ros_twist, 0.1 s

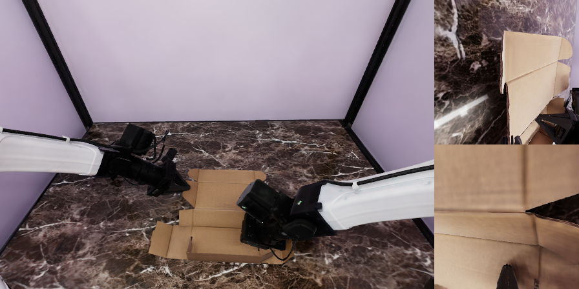R 201 -78 16, 31 30 -90, -10 -93 -34, 0. L 318 97 73, 11 -76 -65, -8 -65 75, 1. Camera -87 1 580, 76 0 -65, 0 -100 -1

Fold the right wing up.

right_twist: {linear: {x: 0.000, y: 0.005, z: 0.000}, angular: {x: 0.00, y: 0.00, z: 0.00}}
right_gripper: {position: 0.000}
left_twist: {linear: {x: -0.026, y: 0.001, z: 0.004}, angular: {x: -0.01, y: 0.04, z: -0.01}}
left_gripper: {position: 0.000}
